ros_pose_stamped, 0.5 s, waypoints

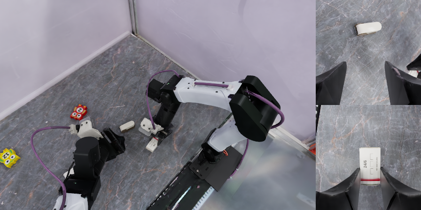R 184 -174 81, -14 74 -65, 98 19 0, 31. L 281 -64 106, 53 -65 -54, -48 -76 45, 60. Camera -1 8 805, 34 -36 -87, -72 -70 1
right_pose: {position: {x: 0.1837, y: -0.1739, z: 0.0814}, orientation: {x: -0.580, y: -0.700, z: -0.265, w: 0.322}}
right_gripper: {position: 0.0307}
left_pose: {position: {x: 0.2811, y: -0.0645, z: 0.1062}, orientation: {x: 0.866, y: -0.145, z: 0.358, w: 0.318}}
left_gripper: {position: 0.0599}

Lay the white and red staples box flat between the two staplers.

right_pose: {position: {x: 0.1977, y: -0.1892, z: 0.0819}, orientation: {x: -0.569, y: -0.682, z: -0.299, w: 0.349}}
right_gripper: {position: 0.0285}
left_pose: {position: {x: 0.2446, y: -0.0740, z: 0.1114}, orientation: {x: 0.857, y: -0.062, z: 0.239, w: 0.453}}
left_gripper: {position: 0.0501}
